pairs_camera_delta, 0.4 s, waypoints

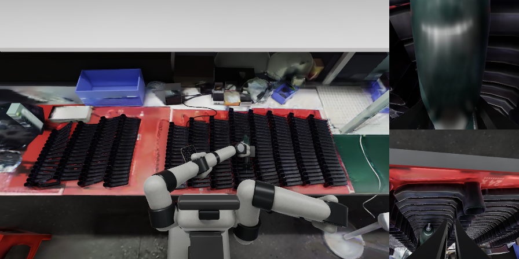R 289 350 1183, -14 4 99, -99 8 -14, 8. L 330 149 1356, 21 20 96, -98 0 21, 42. Camera 1289, 1 -50 -86

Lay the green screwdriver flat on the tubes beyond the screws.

R: position x=+0 y=-1 z=+0 rotation rx=+0.7 ry=-0.2 rz=+0.1 grip=-1 | L: position x=+0 y=+3 z=+0 rotation rx=-0.9 ry=+0.3 rz=+0.3 grip=-42
